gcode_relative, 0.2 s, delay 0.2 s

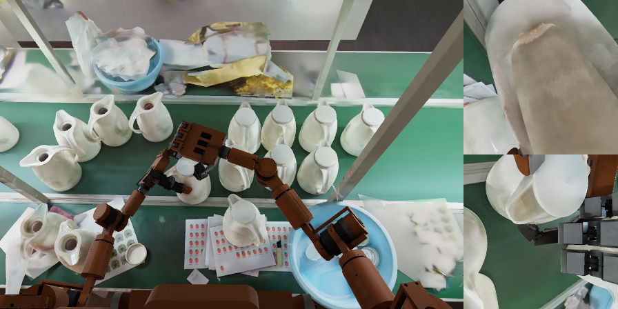R 544 115 217, -1 -9 -100, -96 -29 3, 48, tips -130 -45 138, -172 -124 129, -119 -129 129, -96 -154 116. L 517 138 126, -49 -76 -42, 76 -14 -63, 89, tips -127 32 146, -188 153 115, -162 182 115, -131 203 103. Camera 27 -47 1271, 47 2 -88, 1 -100 -2

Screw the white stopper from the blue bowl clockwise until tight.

T1 G91 G1 X-1.1 Y1.3 Z-0.5 A-0.2 B0.0 C-0.3 S46.2
T1 M100 (thumb) -0.6 -0.9 -0.8
T1 M100 (index) -0.4 0.2 -2.1
T1 M100 (ring) -1.1 -1.0 0.0
T2 G91 G1 X0.0 Y0.0 Z0.0 A0.0 B0.0 C0.0 S87.2
